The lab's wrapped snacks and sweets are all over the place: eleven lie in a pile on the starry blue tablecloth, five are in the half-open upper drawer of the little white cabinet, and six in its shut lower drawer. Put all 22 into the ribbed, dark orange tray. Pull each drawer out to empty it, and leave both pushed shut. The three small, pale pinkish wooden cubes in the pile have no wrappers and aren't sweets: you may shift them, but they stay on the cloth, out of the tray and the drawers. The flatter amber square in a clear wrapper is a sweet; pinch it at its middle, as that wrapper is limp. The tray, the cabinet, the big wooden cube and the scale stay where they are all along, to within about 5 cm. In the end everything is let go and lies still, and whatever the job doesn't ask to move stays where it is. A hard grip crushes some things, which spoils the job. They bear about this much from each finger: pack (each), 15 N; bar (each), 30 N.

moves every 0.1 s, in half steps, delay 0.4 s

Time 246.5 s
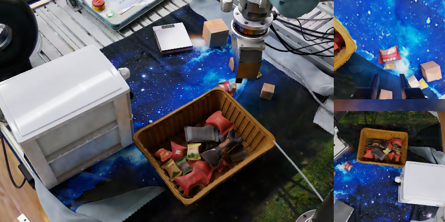C553 R549667409499600499495499400034

R500512500
R500504502
R500502502
R500500502500500500495
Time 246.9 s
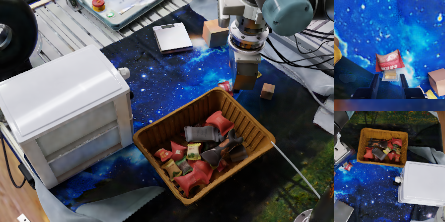C553 R549676409499600499495499400034

R500500500500500500495
R500498500500500500492
R500498500500500500492
R500498500500500500492
